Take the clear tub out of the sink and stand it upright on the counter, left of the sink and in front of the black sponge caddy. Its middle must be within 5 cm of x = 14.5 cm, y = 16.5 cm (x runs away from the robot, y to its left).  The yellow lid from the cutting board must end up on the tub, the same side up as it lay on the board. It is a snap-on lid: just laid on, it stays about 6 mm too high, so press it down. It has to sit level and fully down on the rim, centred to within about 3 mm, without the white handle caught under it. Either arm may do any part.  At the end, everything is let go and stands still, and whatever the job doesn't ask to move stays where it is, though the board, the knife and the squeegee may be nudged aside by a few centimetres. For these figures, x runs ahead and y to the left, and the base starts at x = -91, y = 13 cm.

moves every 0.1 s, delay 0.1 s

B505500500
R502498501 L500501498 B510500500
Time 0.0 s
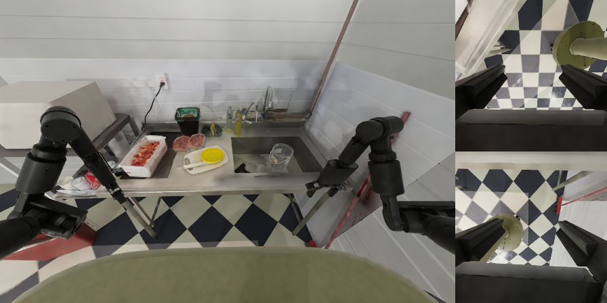C541 R602645337500600500600500504079e628608297 L391637329499600494575497434079e367601295 E500541

R502498501 L499501498 B515501501
B518501501
R501498500 B519501501
R501498500 B519501501
B519501501
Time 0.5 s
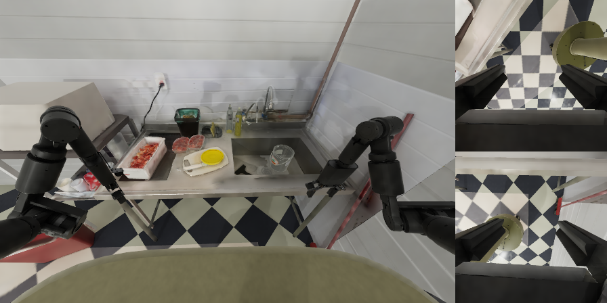C542 R603645338500600500600500504079e629607297 L392636331499600494574497433079e368600297 E500541

B519501501
B519502501
B519502501
B519502502
B519502502
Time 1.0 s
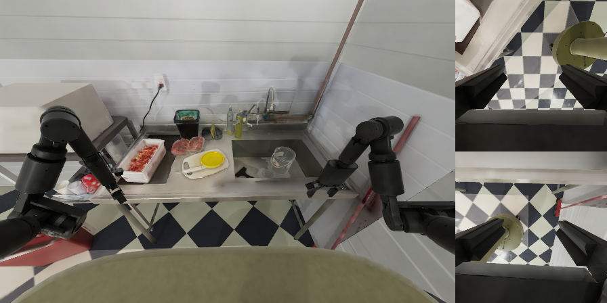C541 R601645341500600500600500504079e627608300 L390637333499600494575497434079e366601298 E500541

B519502501
B519502501
B519501501
B519501501
B519501501
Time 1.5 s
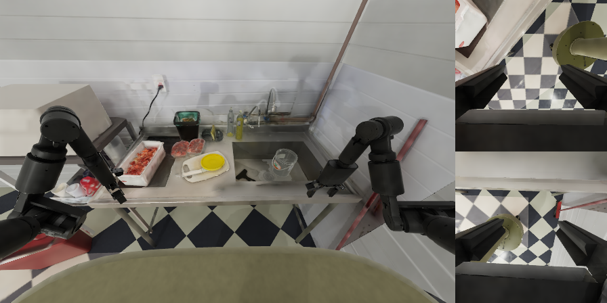C541 R606642337500600500600500504079e632604296 L395634329499600494575497434079e371598294 E500541

B519502501
B519502502
B519502502
B519502501
B519502501
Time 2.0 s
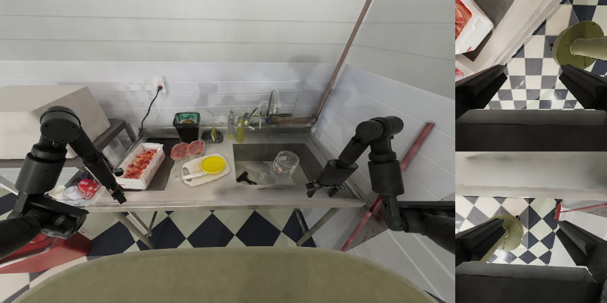C542 R607644340500600500600500505079e633607299 L396636331499600494575497434079e372600296 E500541

B519502501
B519502501
B519501502
B519501502
B519501501
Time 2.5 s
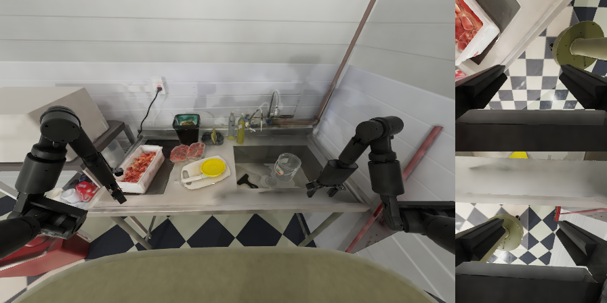C542 R607642341500600500600500504079e633604300 L396633333499600494575497434079e372598298 E500541

B519502501
B519502501
B519502501
B519502502
B519502501
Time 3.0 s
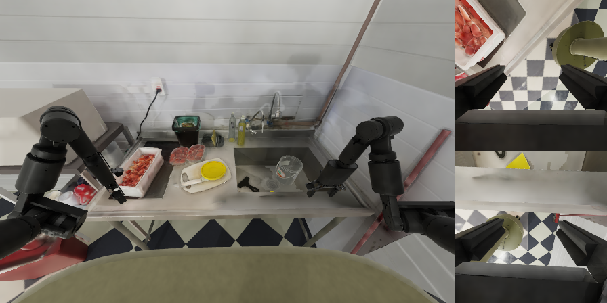C541 R606647340500600500600500504079e631609299 L395638333499600494574497433079e370603298 E500541

B519502501
B519502501
B519502501
B519501502
B519501502
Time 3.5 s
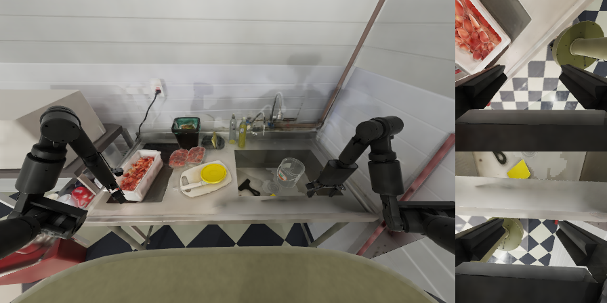C542 R603643340500600500600500504079e629606299 L392635333499600494575497433079e368599298 E500541

B519501501
B519502501
B519502501
B519502501
B519502501
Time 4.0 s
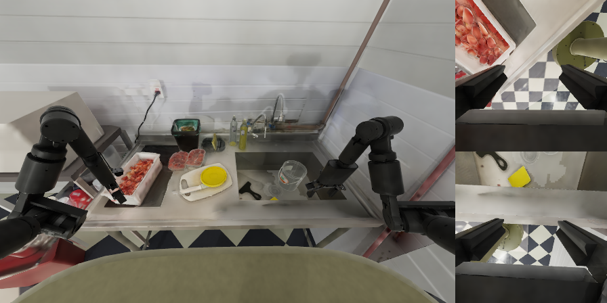C541 R604645338500600500600500502079e629608296 L393637333499600494574497432079e368601299 E500541

B519502501
B519502502
B519502502
B519502501
B519501501
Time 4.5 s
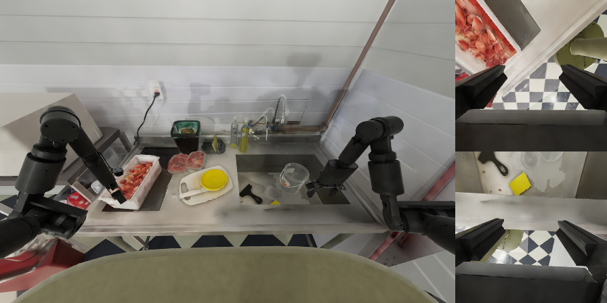C541 R602644340500600500600500504079e628607299 L391636332499600494575497434079e367600297 E500541

B519501501
B519501501
B519502501
B519502502
B519502502
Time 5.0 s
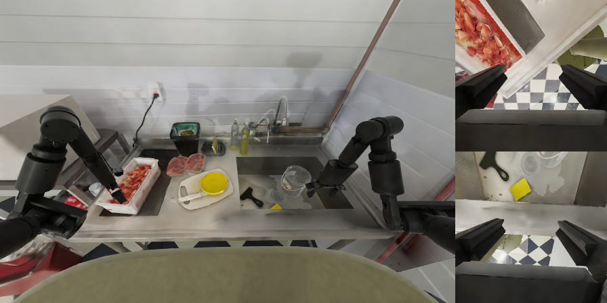C542 R601642335500600500600500503079e626605294 L390634331499600494574497433079e365598296 E500541

B519502501
B519502501
B519502501
B519502501
B519502501
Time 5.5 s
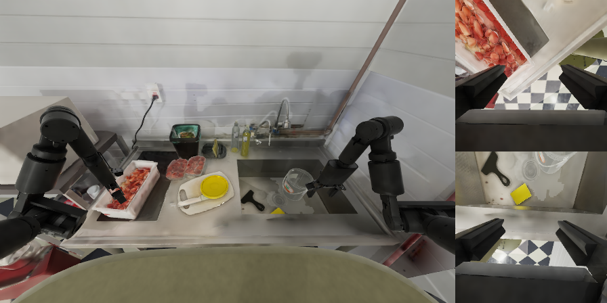C541 R604644340500600500600500504079e629606299 L393635332499600494575497434079e369600297 E500541

B519501502
B519501502
B519501501
B519502501
B519502501
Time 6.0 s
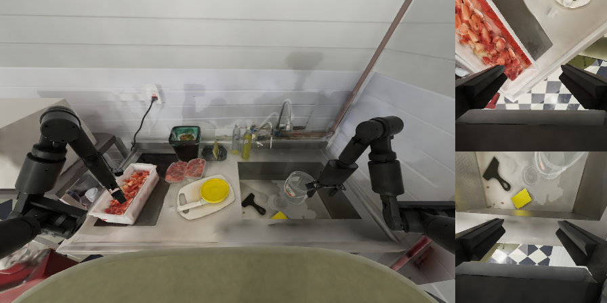C542 R604643336500600500600500504079e630605295 L393634328499600494575497434079e369599293 E500541

B519502501
B519502501
B519502501
B519502502
B519502502
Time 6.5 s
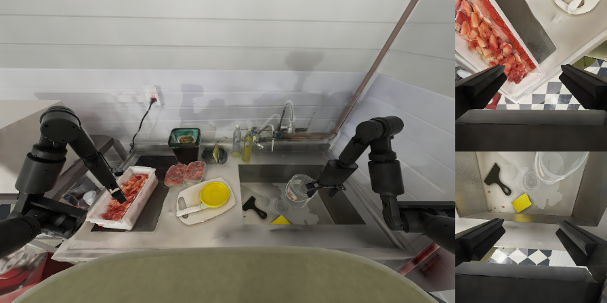C540 R603643342500600500600500504079e629605301 L392634335499600494574497433079e368599301 E500541

B519502501
B519501501
B519501501
B519501501
B519502502
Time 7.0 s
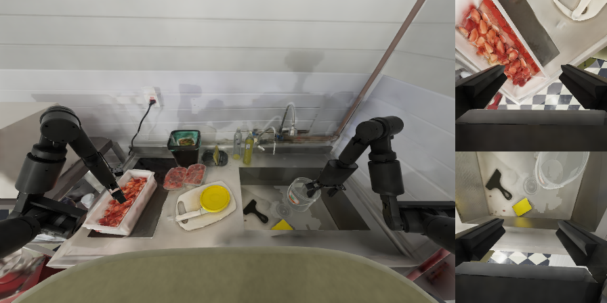C542 R603643337500600500600500504079e629606296 L392635330499600494575497434079e368599295 E500541

B519502502
B519502501
B519502501
B514502501
B509501501
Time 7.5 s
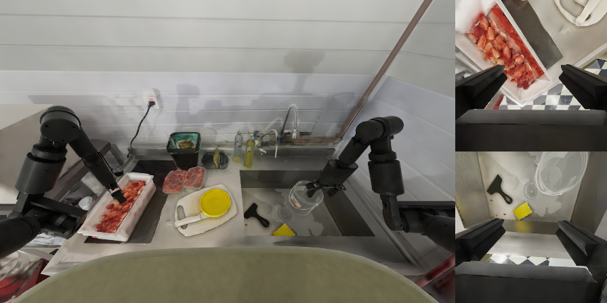C542 R603647339500600500600500503079e628610298 L392639333499600494574497433079e368603298 E500541

hold
hold
hold
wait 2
R504503504
R507507507502500500500
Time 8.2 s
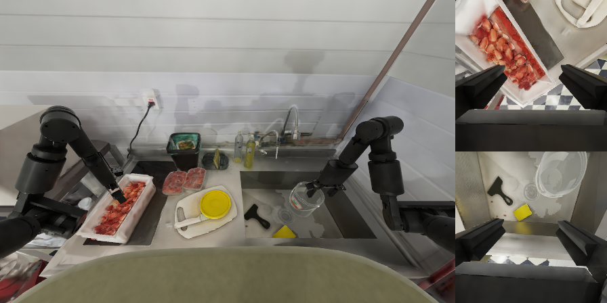C542 R604645340500600500600500504079e631608298 L393637331499600494575497434079e369601297 E500541

R516514516505500500495
R523520523506500500495e525499484
R530526530508501500491e527500480
R536531535509501500495
R537533537509501500493
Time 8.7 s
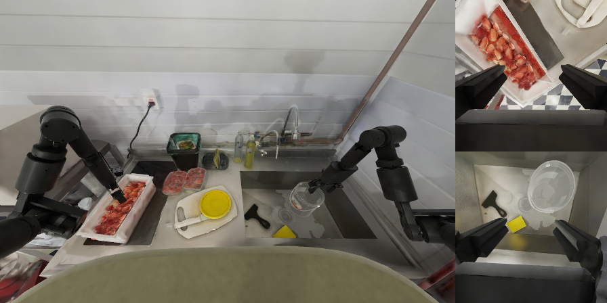C542 R615655353499599512600500505071e640609291 L393637331499600494575497434079e369601297 E500541

R537533537509501500500
R537532537509501500492
R537532537509500500500
R531527531508500501494
R526522526507501501500
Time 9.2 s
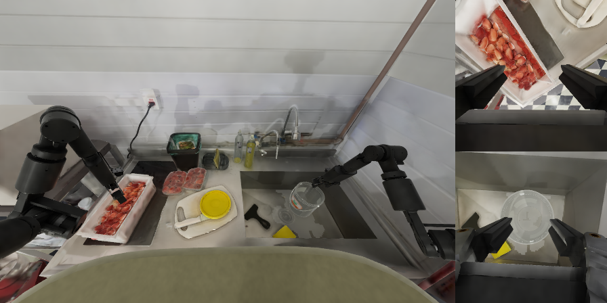C542 R634672374498596529600500505060e645612284 L393637331499600494575497434079e369601297 E500541

R517515518505501500500
R510509510
R504504504
hold
hold
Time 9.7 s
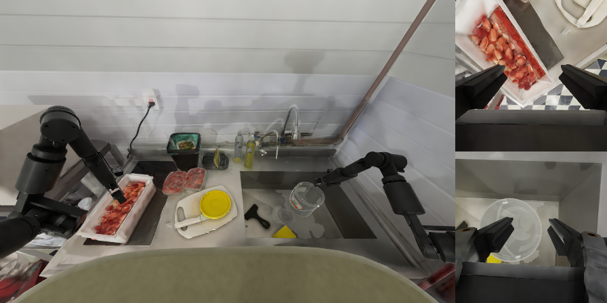C542 R642679380499594533600501503057e645613283 L393637331499600494575497434079e369601297 E500541

hold
R502503499
R504505497
R509510494501501500485
R512515491501501500485
R512519491500500500484
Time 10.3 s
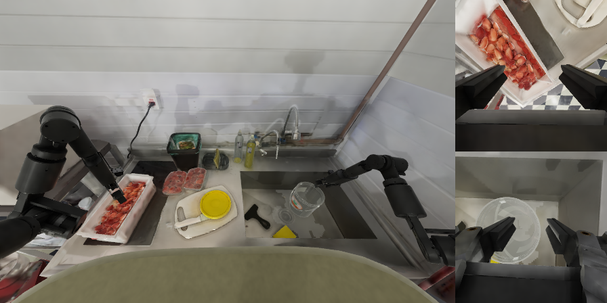C542 R644682379499594535600501502045e645615280 L393637331499600494575497434079e369601297 E500541

R510520494
R505522496
R501524499
R500519500
R500513500
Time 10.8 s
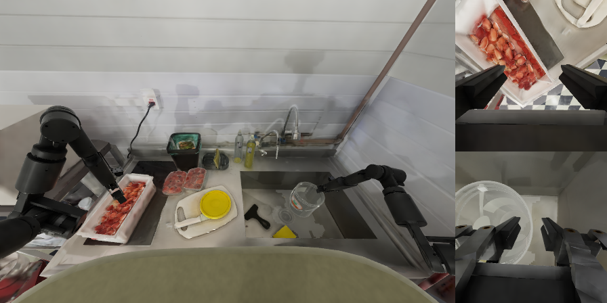C542 R647693377499594535600501502035e645617277 L393637331499600494575497434079e369601297 E500541

R500507500
hold
hold
hold
R501501496500501500487
R501503493500501500487
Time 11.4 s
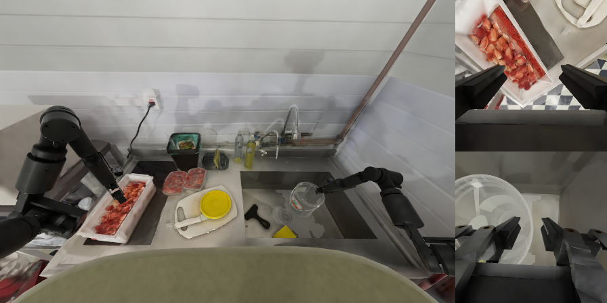C542 R647696377499594535600501502033e644618277 L393637331499600494575497434079e369601297 E500541

R501503495499500500471
R501500499500500500481
R501500499500500500491
hold
hold
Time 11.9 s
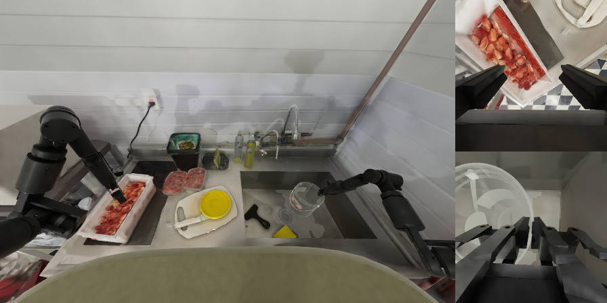C542 R647697375498594535600501501005e645619275 L393637331499600494575497434079e369601297 E500541

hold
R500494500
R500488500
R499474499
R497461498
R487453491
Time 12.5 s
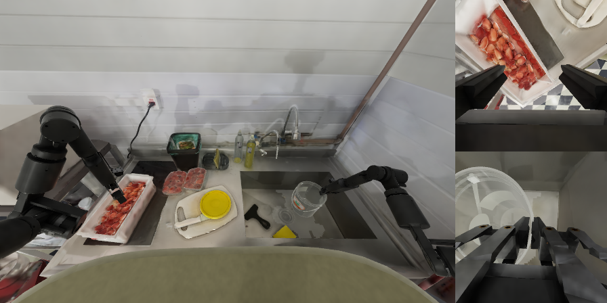C542 R647689374499594534600501502004e647617275 L393637331499600494575497434079e369601297 E500541

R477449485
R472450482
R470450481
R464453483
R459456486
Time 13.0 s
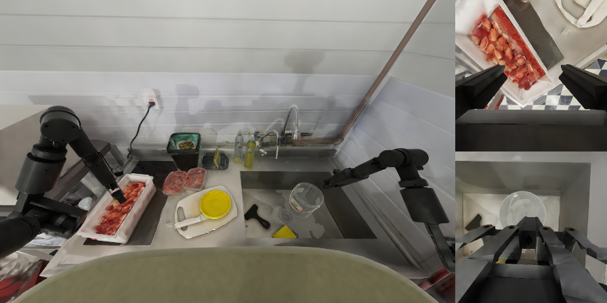C542 R634662366499594534600501501000e651613276 L393637331499600494575497434079e369601297 E500541

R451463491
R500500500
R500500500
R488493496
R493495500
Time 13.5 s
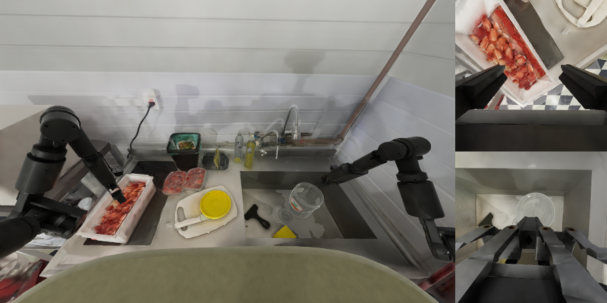C542 R622652362499594534600501502000e649611281 L393637331499600494575497434079e369601297 E500541

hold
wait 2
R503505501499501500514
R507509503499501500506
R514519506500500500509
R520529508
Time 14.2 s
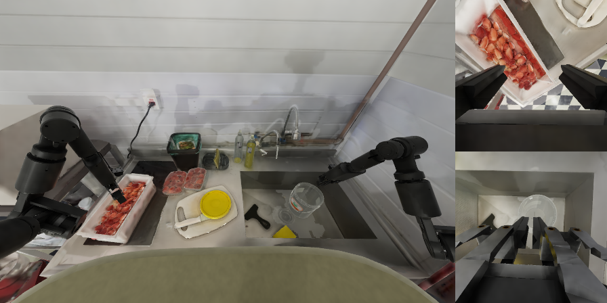C542 R623654363499594534600501502007e648612281 L393637331499600494575497434079e369601297 E500541

R528539511500501500513
R533545513500501500512
R534546512500501500518
R533546512500501500512
R525539510500500500513
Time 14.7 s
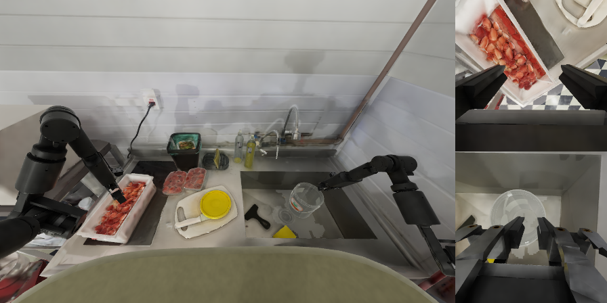C542 R639676370499594535600500502025e649615275 L393637331499600494575497434079e369601297 E500541

R518532508500500500508
R509529504500501500505
R503527501
R500521500
R500515500
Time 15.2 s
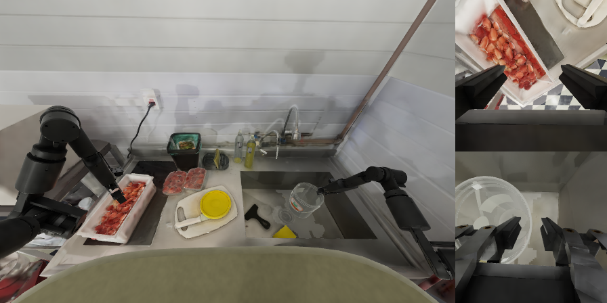C542 R646693374500594535600500501034e646618274 L393637331499600494575497434079e369601297 E500541

R500508500
hold
hold
hold
R500500500500500500466
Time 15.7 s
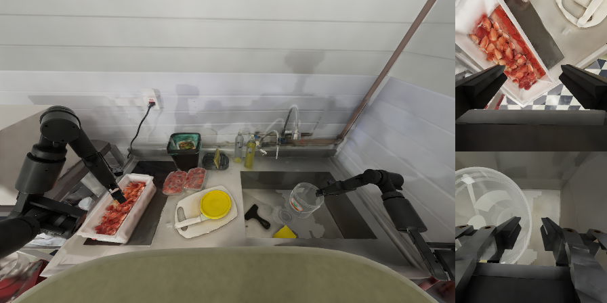C542 R646696374500594535600500501034e645619274 L393637331499600494575497434079e369601297 E500541

R500500500500500500466
R500499500500500500479
hold
hold
hold
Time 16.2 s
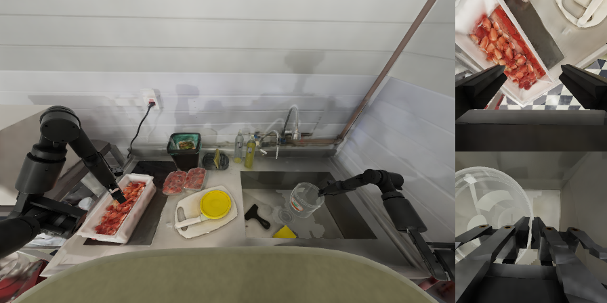C542 R646696374500594535600500500005e646619274 L393637331499600494575497434079e369601297 E500541

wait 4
R500494500
R500488500
R498474499
R497462499
R487454494
R477450487
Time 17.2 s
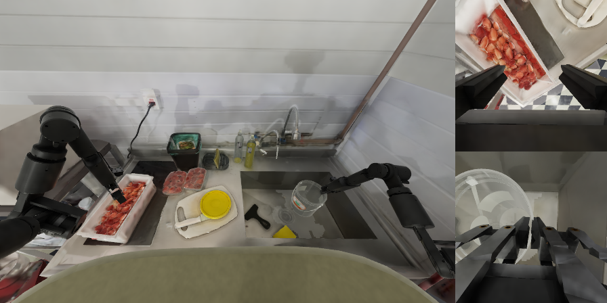C542 R644684372500594534600500501004e648616275 L393637331499600494575497434079e369601297 E500541

R473449484
R470449484
R464453486
R459456489
R452462493500499501497
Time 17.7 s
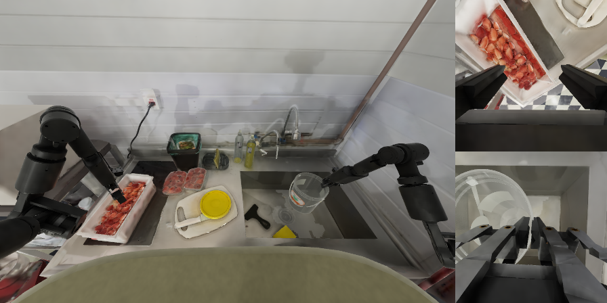C542 R628657363500594534600500500004e649612280 L393637331499600494575497434079e369601297 E500541

R447469495
R444471497
R443472499
R441474501
R440476502
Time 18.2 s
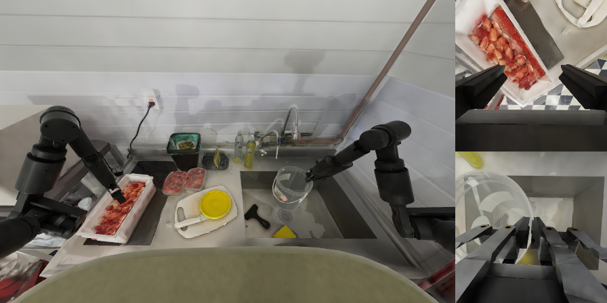C542 R599641360499594533600501501004e633608296 L393637331499600494575497434079e369601297 E500541

R440481506e460484528
R439485511e460483525
R439490516501499501497
R439496519
R440498521
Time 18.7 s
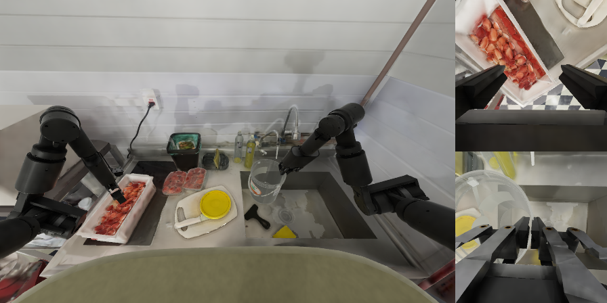C542 R566634365498594534600502501004e609601309 L393637331499600494575497434079e369601297 E500541

R440498522
R440498521
R440499521
R449499518500500501497
R457498515
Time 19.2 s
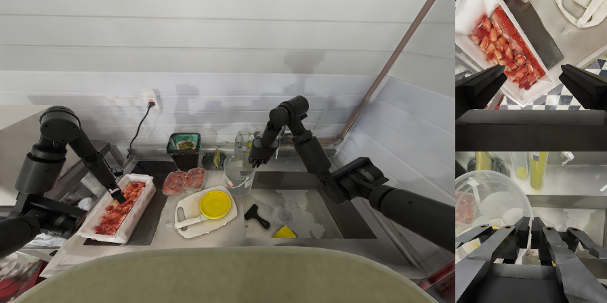C542 R535634376498594534600502501004e584592312 L393637331499600494575497434079e369601296 E500541

R471498510
R482498506
R492499502
hold
hold
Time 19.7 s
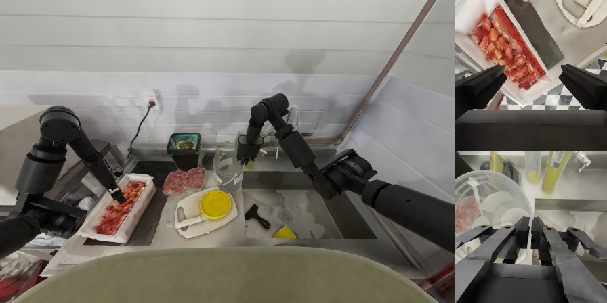C542 R524634379498594534600502501004e574585312 L393637331499600494575497434079e369601297 E500541

hold
B506500499
B511499498
B515498498
B518497497
B519496497
B519496497
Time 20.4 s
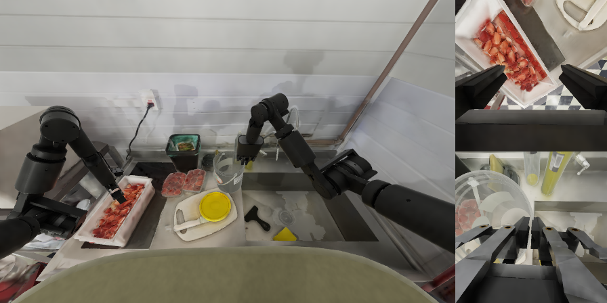C542 R522636375498594534600502501004e572588308 L392639328499600494575497434079e368603293 E500541

B519495497
B519495497
B519495497
B519496497
B519496497
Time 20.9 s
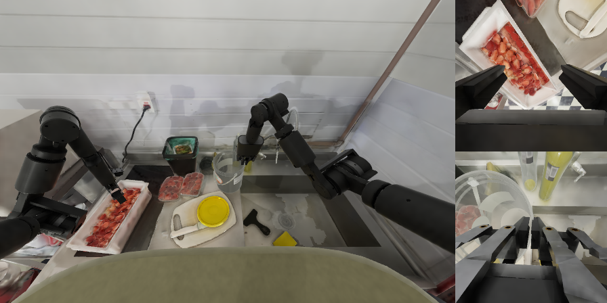C542 R522632379498594534600502501004e572583312 L392635331499600494575497434079e368599296 E500541

B519496497
B518495497
B513496498
B509497499
hold
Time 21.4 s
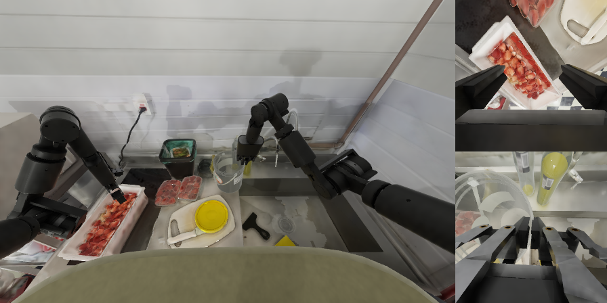C542 R522633376498594534600502500004e571584308 L391636328499600494575497433079e367600293 E500541

hold
hold
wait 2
R499505501
R497509501501500501497
R494516501
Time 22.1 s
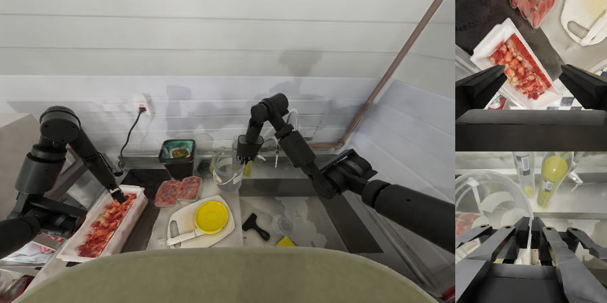C541 R525632379497594534600503500004e575583310 L395634332499600494574497433079e370599297 E500541

R493523502500500502497
R495518502
R497512501
R498506500e505500501
Re506498502
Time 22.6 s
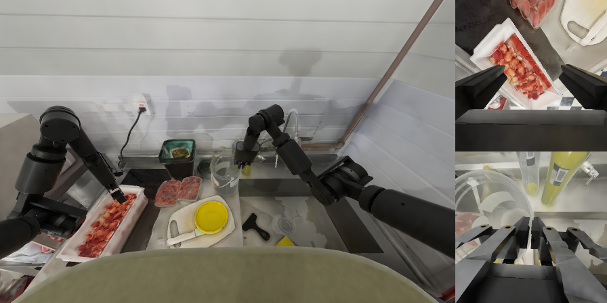C541 R522640379495594535600505500004e575588308 L395634332499600494574497433079e370599297 E500541

hold
hold
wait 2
R503501502
R505503502
R503506501
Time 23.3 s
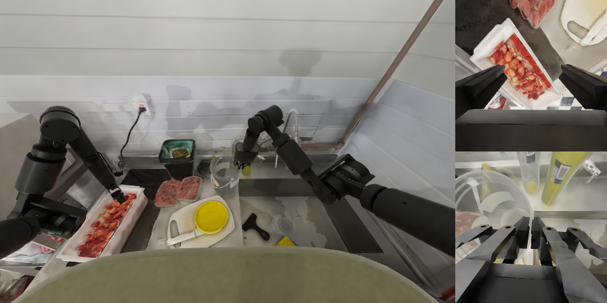C541 R523641379495594535600505500004e576588309 L395634332499600494574497433079e370599297 E500541

R501508501
R501508500
R501507500
R500504500501500500532
R500501500501500500532e505499502
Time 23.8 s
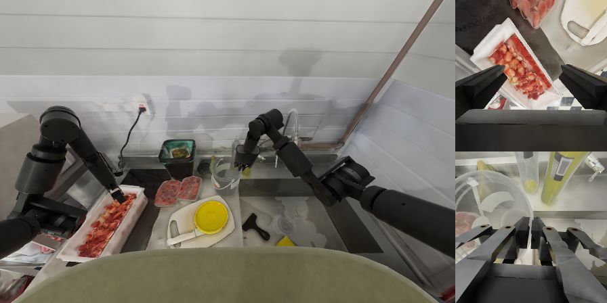C541 R523644380495594535600505500007e577589308 L395634332499600494574497433079e370599297 E500541

R500501500500500500526e504497502
R500500500500499500507
hold
hold
hold
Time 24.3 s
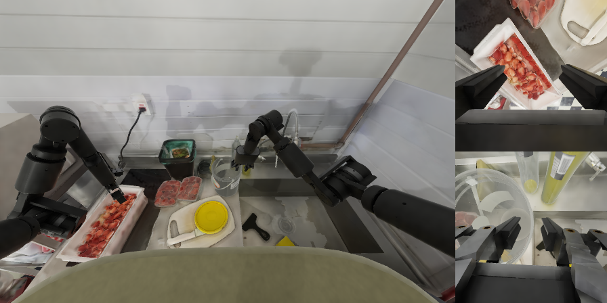C541 R523645379495593535600506500035e578589309 L395634332499600494574497433079e370599297 E500541

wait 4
R500495500 L503501500500497500500
R500491501 L507503500500494500500
R500482501 L513506500500487500500e498498500
R500473500 L519508500500481500500e498498501
R499473494499506501500 L525510499500476501495
R498476487497511502500 L529512499500471501495
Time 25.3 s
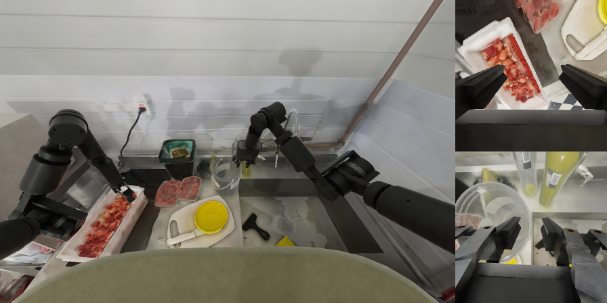C541 R524637379496594535600505498035e577585310 L401637332500600494589497454078e372599298 E500541

R497487478495517504500 L532512499500470500494e516508502
R496496472494523505500e492498498 L532512499500470500500e512505501
R496500470494524505500e493500497 L530513499500471501500
R496501470494524505500 L531513499500470501500
R495502471494524505500 L531513499500470500495
